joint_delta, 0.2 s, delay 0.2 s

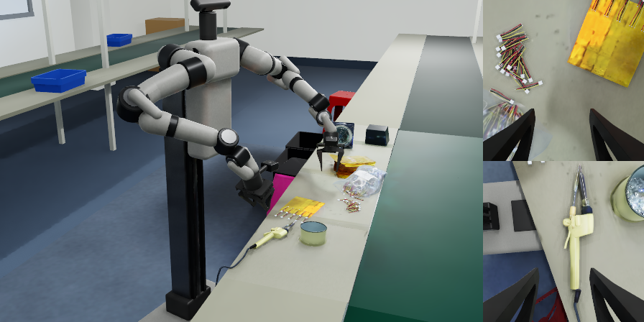R joints 6 80 -19 -138 3 29 -51, 367 -188 124, 3 41 -91, 100 -9 -1, 49. L joints 21 79 4 -136 17 37 -45, 397 245 115, 18 -38 -91, -91 -42 -1, 53. Torso joints 708. Base. Camera 1162 -1462 818, -53 78 -34, 83 56 0

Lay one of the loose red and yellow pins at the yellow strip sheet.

R500500500500500500500501 L500500500500500500500501 B519504494
